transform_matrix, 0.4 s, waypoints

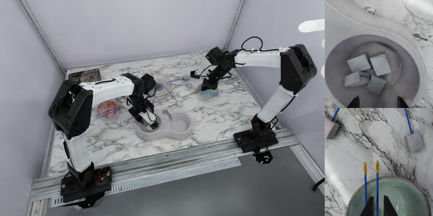R 306 -243 86, 22 30 -93, 84 -54 3, 12. L 200 106 74, -6 -13 -99, -39 91 -10, 44. Camera -263 151 768, 58 -16 -80, -27 -96 0
right matrix: 0.491 0.842 0.223 0.306 0.786 -0.538 0.304 -0.243 0.376 0.026 -0.926 0.086; gripper: 0.012
left matrix: -0.918 -0.392 -0.062 0.200 -0.381 0.915 -0.133 0.106 0.109 -0.099 -0.989 0.074; gripper: 0.044

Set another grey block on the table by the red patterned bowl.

right matrix: 0.491 0.842 0.222 0.306 0.786 -0.538 0.303 -0.243 0.375 0.026 -0.927 0.086
left matrix: -0.584 -0.812 -0.022 0.191 -0.800 0.580 -0.152 0.104 0.136 -0.071 -0.988 0.075; gripper: 0.055
